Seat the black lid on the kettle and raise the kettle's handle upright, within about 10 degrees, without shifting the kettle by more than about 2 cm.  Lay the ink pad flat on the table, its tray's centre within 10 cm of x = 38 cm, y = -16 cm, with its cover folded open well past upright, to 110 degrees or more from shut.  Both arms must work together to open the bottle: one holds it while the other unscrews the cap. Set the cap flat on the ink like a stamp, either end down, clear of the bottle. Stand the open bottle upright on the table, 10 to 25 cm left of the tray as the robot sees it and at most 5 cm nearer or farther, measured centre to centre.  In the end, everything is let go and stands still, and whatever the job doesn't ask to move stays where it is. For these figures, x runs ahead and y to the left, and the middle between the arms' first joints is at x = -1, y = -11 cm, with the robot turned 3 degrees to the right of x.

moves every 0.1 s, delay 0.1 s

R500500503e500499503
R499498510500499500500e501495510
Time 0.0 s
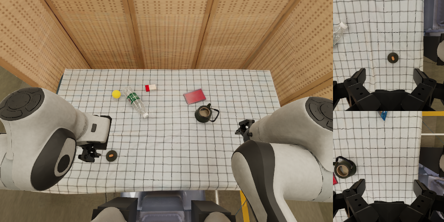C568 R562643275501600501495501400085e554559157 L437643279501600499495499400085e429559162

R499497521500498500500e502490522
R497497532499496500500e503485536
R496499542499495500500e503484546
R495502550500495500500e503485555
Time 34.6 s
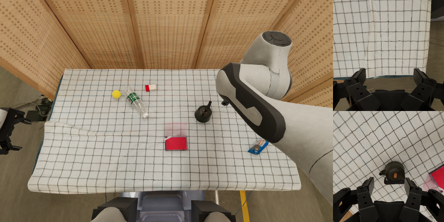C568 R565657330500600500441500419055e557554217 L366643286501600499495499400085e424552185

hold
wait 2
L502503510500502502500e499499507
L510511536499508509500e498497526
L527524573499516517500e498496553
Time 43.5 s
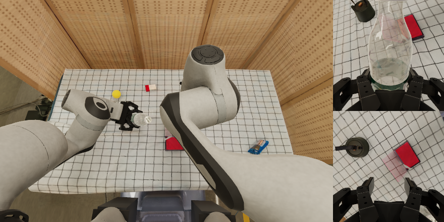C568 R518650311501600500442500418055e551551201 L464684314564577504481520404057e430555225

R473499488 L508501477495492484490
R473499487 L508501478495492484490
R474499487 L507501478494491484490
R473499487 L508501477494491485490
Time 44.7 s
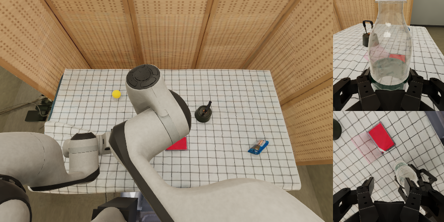C568 R484650297501600500443500418055e547552201 L472690291592534517518500402057e422559233

R480501492 L500503501
R484500494 L501502499
R491500496
R492500497 L500501500
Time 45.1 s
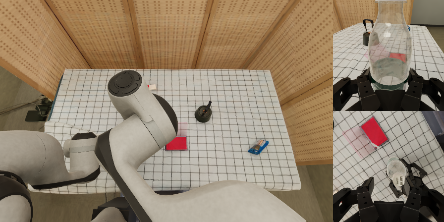C568 R476650294501600500443500418055e545552202 L472691292592534517518500402057e421560234

R493501497
R491501496 L500502500
R492500496
R493500498
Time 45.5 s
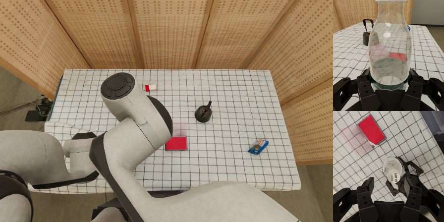C568 R473650292501600500443500418055e544552203 L472691292592534517518500402057e421560235

R493500498
R493501497 L500501499
R495500497
R498500498
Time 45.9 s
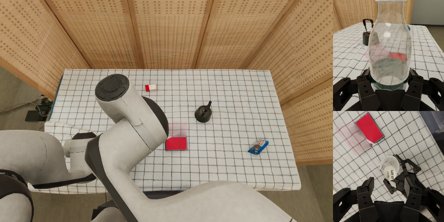C568 R470650291501600500443500418055e544552203 L472692292592534517518500402057e421560235

hold
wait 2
R502514499
R504525499
R503526499
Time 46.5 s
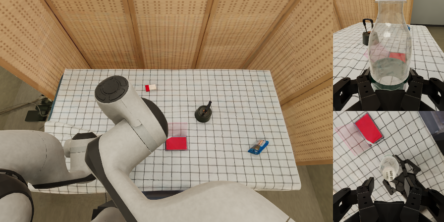C568 R470653291501600499443500418055e544552204 L472692291592534517518500402057e421560235

R501518501
R500512501
R500510500
R499506500500500501460
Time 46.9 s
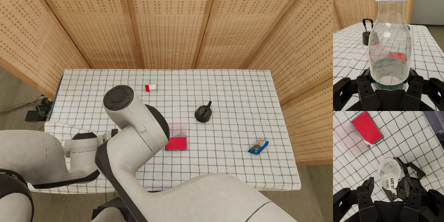C568 R471661291501600499443500418055e543553206 L472692291592534517518500402057e421560235

R499499500500500501460
R499498500500500500460
R500499499500500500460
R500499500500500500467
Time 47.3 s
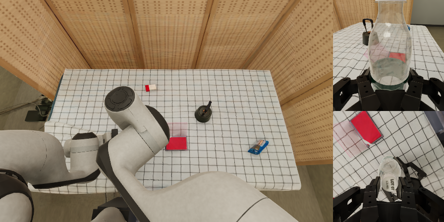C568 R471661291500600499443500418031e543553207 L472692291592534517518500402057e421560235

R500500500500500500471
R500500500500500500472
R500500500500500500472
R500499500500476500490
R500499500500455500490
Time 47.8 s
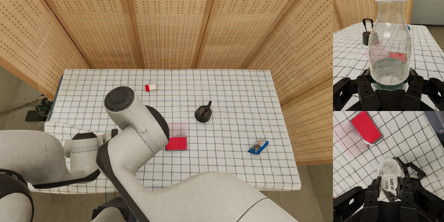C568 R471661291501600499449500414029e543553207 L472692291592534517518500402057e421560235

R500499500500468501490
R500499500500467501490
R500499500500454500490
R500499500500468500490
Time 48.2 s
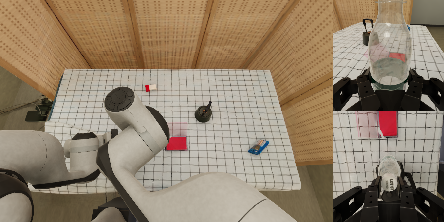C568 R471661291501600500505500400029e543553206 L472692291592534517518500402057e421560235

R500499500500467500490
R500499500500455500490
R500499500499469500490
R501500500499467500490
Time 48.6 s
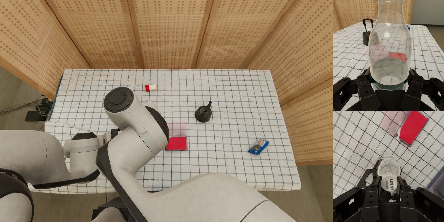C568 R471661291501600501556500417029e543553206 L472692291592534517518500402057e421560235

R500500500500454500490
R500500500499468500490
R501500500499482500490
R501499500500482500490
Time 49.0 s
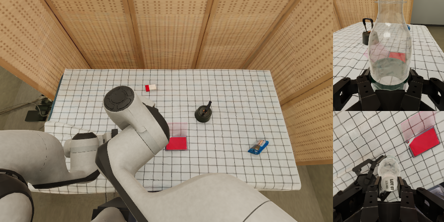C568 R470660291500600500588500453029e543553206 L472692291592534517518500402057e421560235

R500497500500480500490
R500494499500481500490
R501489499499481500490
R501485499499481500490
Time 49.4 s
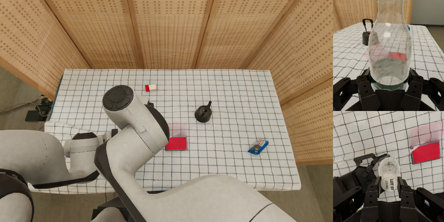C568 R470658291500600501598500480029e543553205 L472692291592534517518500402057e421560235

R501490500499489500490
R500498499
R500503499
hold
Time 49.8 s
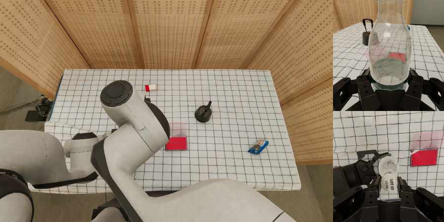C568 R471655291500600500600500493029e544552204 L472692291592534517518500402057e421560235

hold
hold
R513499501
R527496501
R538495500 L500500500500500500528
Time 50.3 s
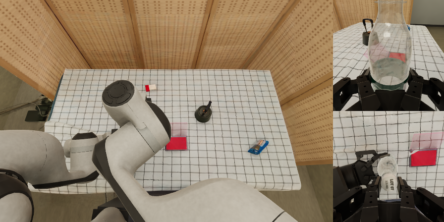C568 R473655291500600500600500493029e544552203 L472692291592534517518500402057e421560235

R536495499 L500500500500500500528
R532503499 L500500500500500500528
R532509500 L500500500500500500519
R529518500 L500500500500500500510
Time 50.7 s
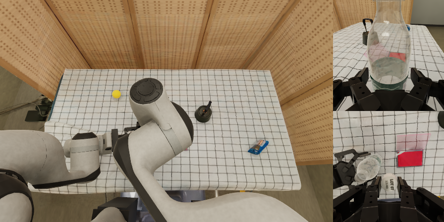C568 R488654291500600500600500493029e548551197 L472692291592534517518500402080e421560235

R524522499
R519527499 L492497499
R517529501 L484494497
R515531502 L478491496
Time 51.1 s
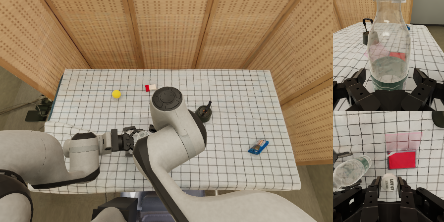C568 R498664291500600500600500493029e549551196 L471691291592534517518500402085e421560234

R515531502 L479491495
R515530501 L481492495
R516530501 L481491495
R515531501 L481487495
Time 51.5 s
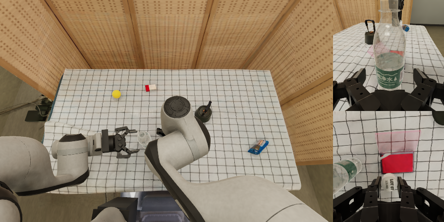C568 R504677291500600500600500493029e549551202 L462688290592534517518500402085e420558230

R514531501 L482484496
R511531501 L484481496
R510531501 L485480496
R506531501 L485479496
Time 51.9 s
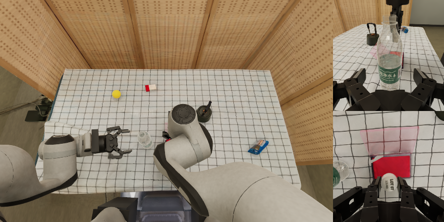C568 R509689291500600500600500493029e547553209 L455681288592534517518500402085e420555223

R504531501 L485478496
R501531501 L491487497
R501532501 L498496498
R501527501 L502502499
